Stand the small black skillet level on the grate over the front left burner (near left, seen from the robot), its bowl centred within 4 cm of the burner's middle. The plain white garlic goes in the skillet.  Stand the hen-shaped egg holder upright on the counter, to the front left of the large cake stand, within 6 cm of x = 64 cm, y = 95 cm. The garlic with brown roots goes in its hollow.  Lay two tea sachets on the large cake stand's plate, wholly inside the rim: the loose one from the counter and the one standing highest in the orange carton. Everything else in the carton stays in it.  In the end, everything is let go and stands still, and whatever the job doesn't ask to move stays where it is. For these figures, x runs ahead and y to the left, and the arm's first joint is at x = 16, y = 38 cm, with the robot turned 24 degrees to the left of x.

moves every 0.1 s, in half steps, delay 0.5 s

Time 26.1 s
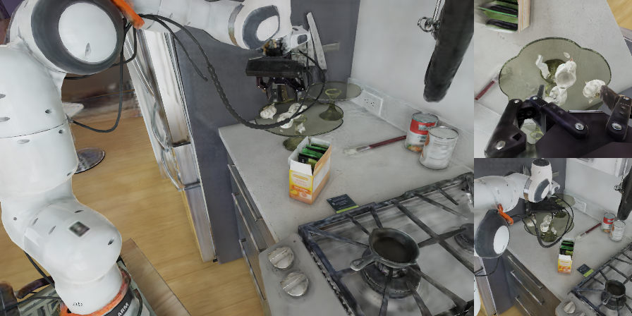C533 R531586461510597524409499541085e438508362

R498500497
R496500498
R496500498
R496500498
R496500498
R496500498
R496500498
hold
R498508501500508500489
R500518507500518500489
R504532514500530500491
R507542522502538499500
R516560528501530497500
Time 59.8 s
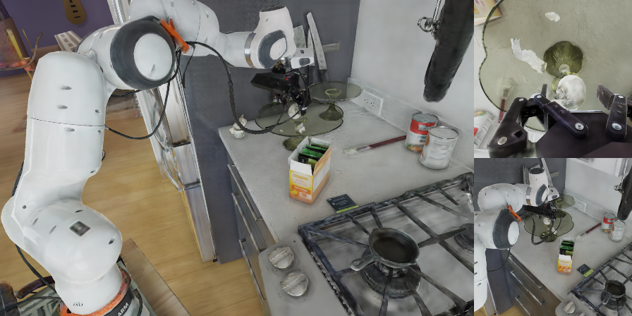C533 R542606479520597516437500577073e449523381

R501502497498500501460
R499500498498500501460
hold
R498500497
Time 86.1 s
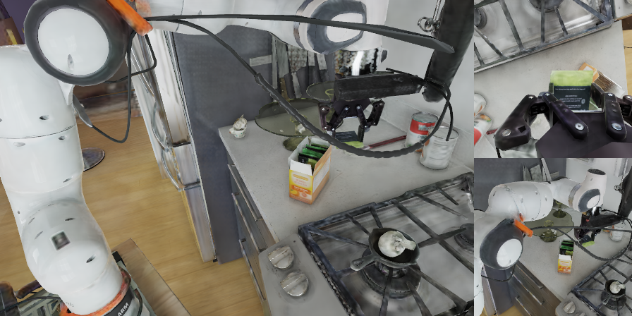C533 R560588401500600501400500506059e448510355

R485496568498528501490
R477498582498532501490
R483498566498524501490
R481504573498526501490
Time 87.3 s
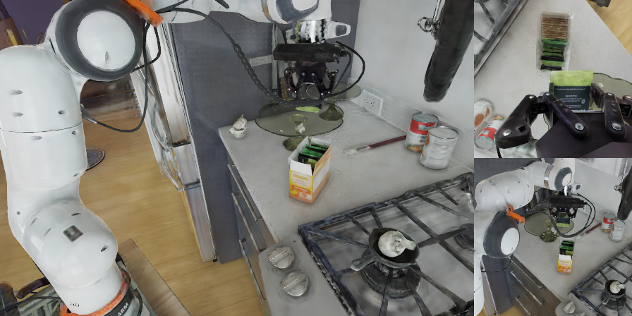C533 R544581437501600500416501554058e447513365

R481522580501528502490
R477528589504532502490
R482522574504524502490
R481526577504526502490
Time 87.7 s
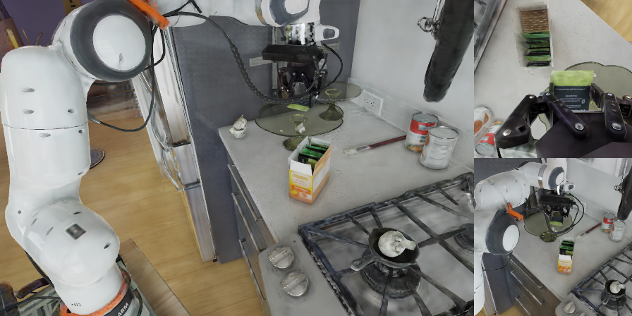C533 R541584445501600499423501564058e447515369

R481528580504528502490
R477534589504532502490
R484526575504524502490
R484532578504526502490
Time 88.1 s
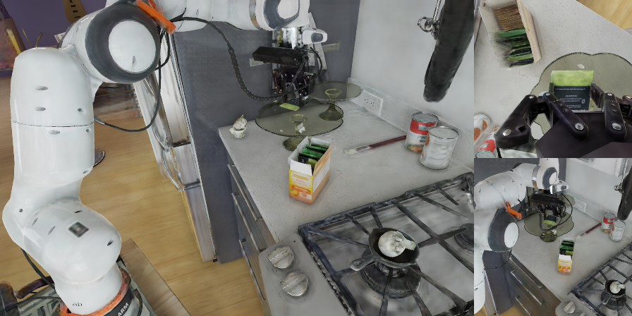C533 R536588455501600498432502573058e448518374

R483536580506528501490
R481540584506532501490
R485532572506524501490
R490534564506522501490
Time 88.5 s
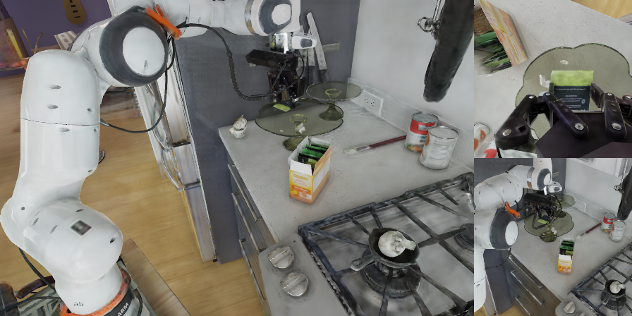C533 R532592464501600498443502582058e448521379

R495534554506518501490
R497532550507518503490
R498530544507514503490
R500528536507510503490
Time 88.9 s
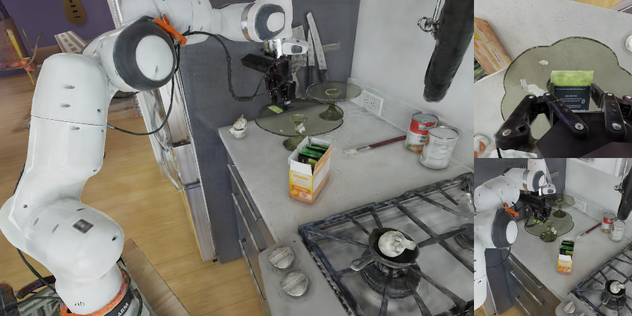C533 R528598473501600497455503589058e449526385

R501524528506506501490
R503522522506504501490
R502516518506502501490
R501516516505502504490
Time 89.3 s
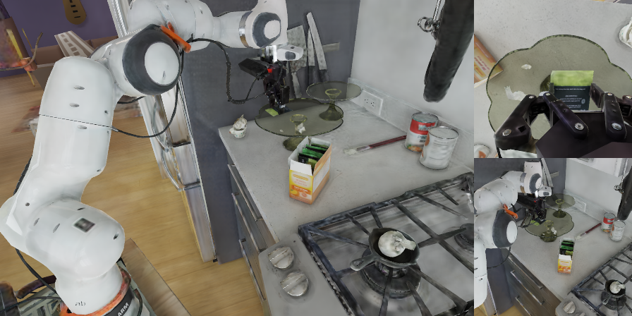C533 R526603479501600497463503593058e449530388

R500518514505502504490
R500520514505502504490
R500516514507502503490
R500512514507502503490
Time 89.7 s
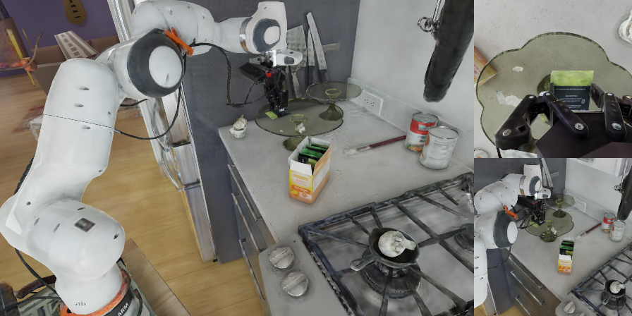C533 R526607481501600498465503594058e450532390

R499506513507502503490
R498504511505502504490
R497504509505502504519
R497504509505502504519
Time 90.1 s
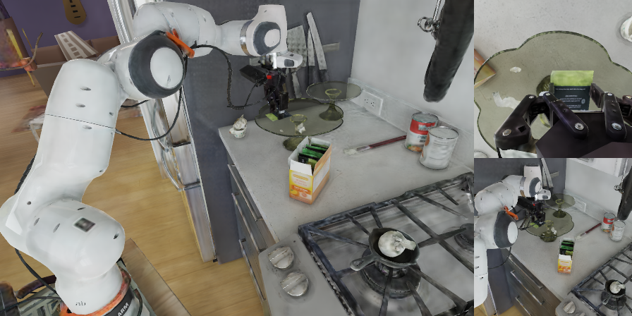C533 R527609481501600497465503594058e450533391

R498504508505502504519
R500504507504500502513
R502502503503500501505
hold
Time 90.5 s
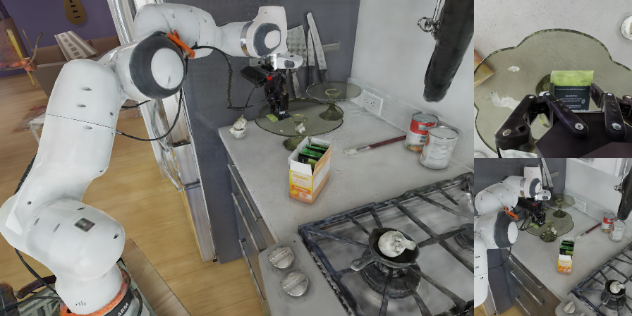C533 R527609482501600498466503594058e450533391

hold
hold
hold
hold
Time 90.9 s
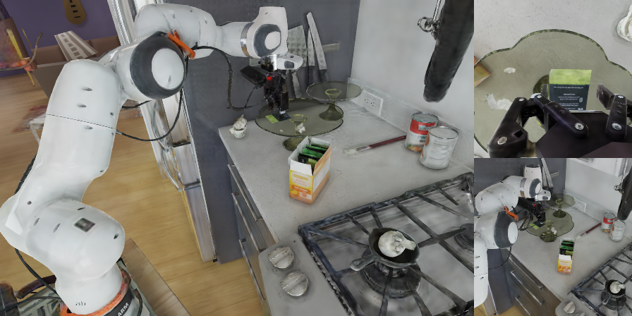C533 R526610483500600499466501594077e450533391

hold
hold
hold
hold
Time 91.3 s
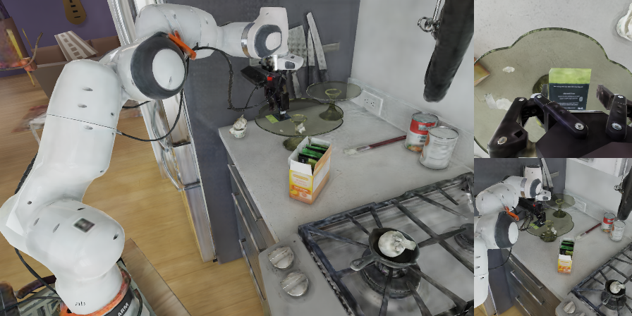C533 R527610483500600500466500594077e450533391

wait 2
R499474498500500500463
R498450497500502500463
R503418476503516501466
R509394456503530501475
R513400429503538501484
R514418412502540503493
R510442405502538503500
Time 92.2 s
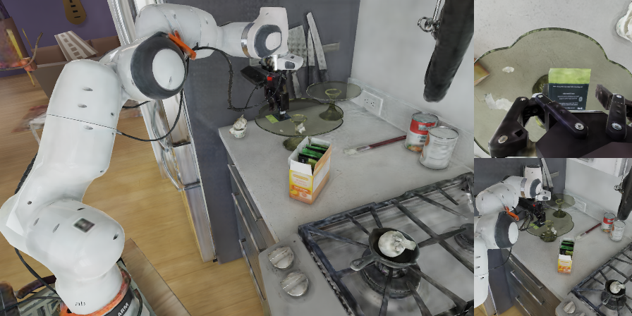C533 R527609483500600501466499594065e450532390

R505464399501536504500
R505474399502536503500
R507480402504536502500
R509486401506536501500
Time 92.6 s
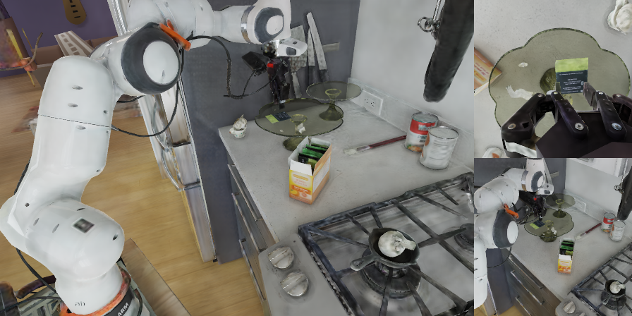C533 R530596479502600504478497598040e449528386

R510488398506538501500
R510492398506536501500
R511494397504536499500
R513498396504536499500
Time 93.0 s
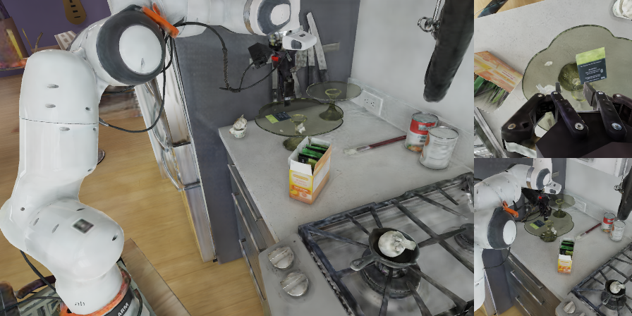C533 R534589464502600505498495600040e446519377

R514500397504536499500
R514504397503536498500
R517508398503536498500
R514510405503534498500
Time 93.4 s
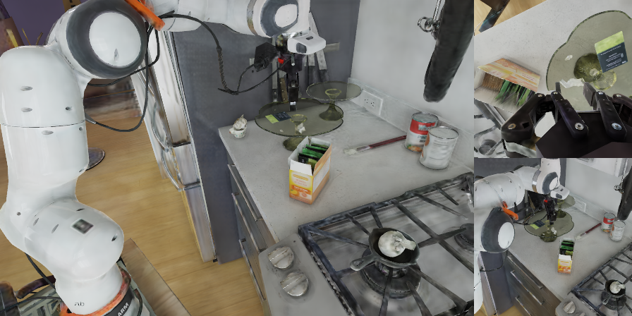C533 R537588450502600508515492599040e443513369

R509508430502526499500
R507510441502524499500
R508512450501522497500
R510514453501520497500
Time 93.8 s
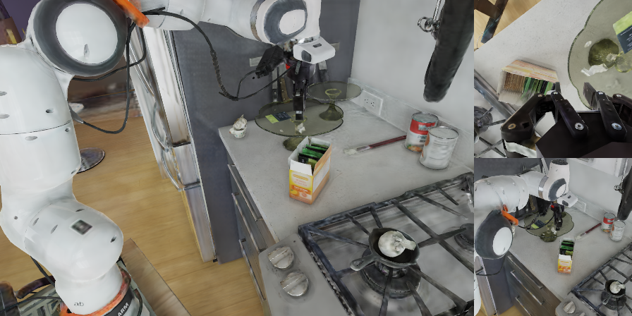C533 R541589436504599510532490594040e441509361

R509514456501518497500
R510510460501514497500
R508504468499512498500
R508504476499510498500
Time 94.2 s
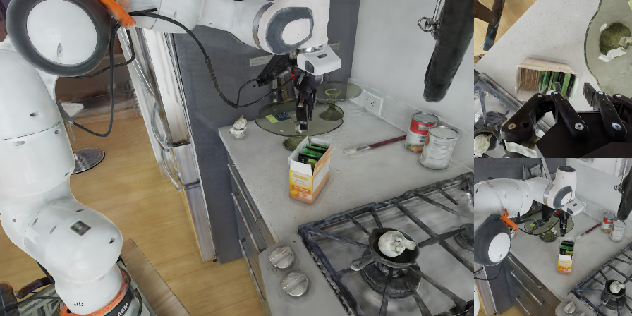C533 R542591426505599511543488589040e439507356

R507506481499510498500
R508508483499512498500
R508510483499512498500
R507508486499510498500
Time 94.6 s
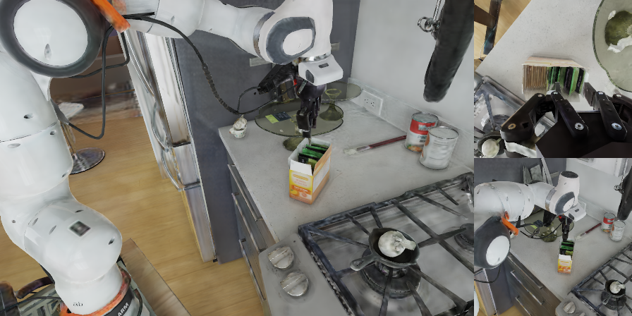C533 R543594422506599512548487587040e439506354

R507502486499508498500
R507498488499506498500
R508494490
R506492491
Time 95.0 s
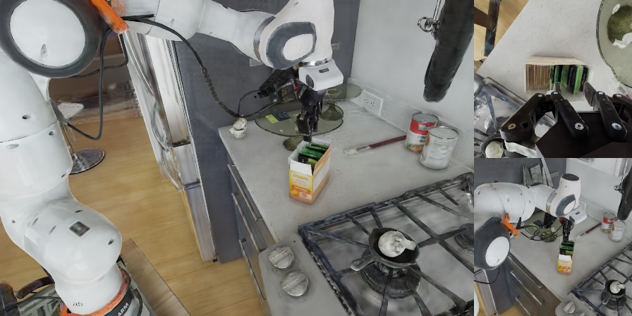C533 R544596420506599512552487584040e439506353

R506492491
R504494492
R504494495
R501496497
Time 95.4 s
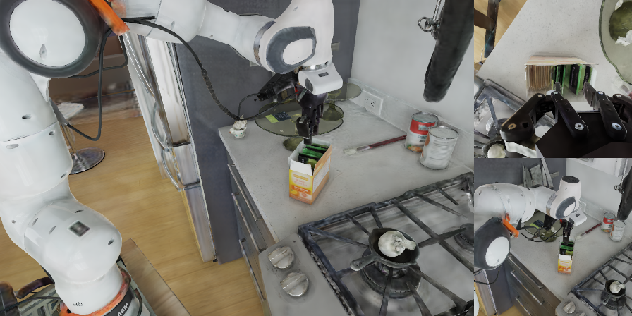C533 R544598420506599512553486584040e439506353

hold
hold
hold
hold
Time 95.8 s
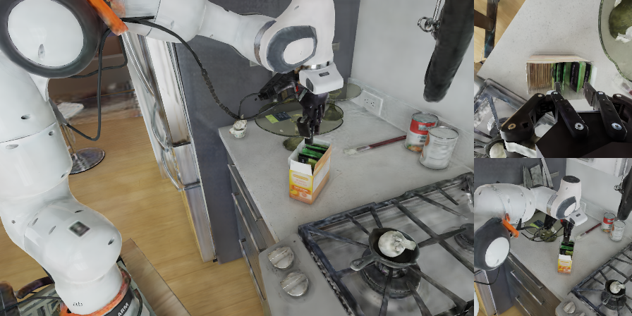C533 R544597419507599512555486583040e439506353

R498510504500500500488
R496520505500502500488
R498526504500502500490
R501530504
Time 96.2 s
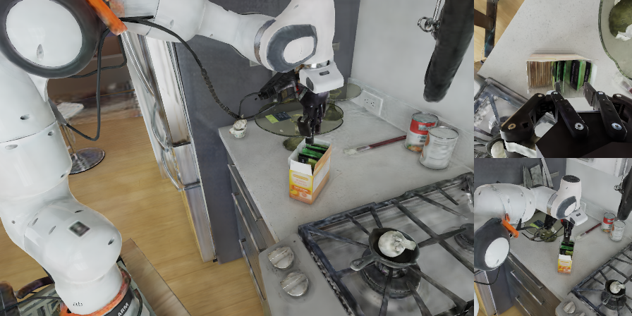C533 R545597418508599512555486582040e438506353

R503530505
R506530506
R507530507
R508530509
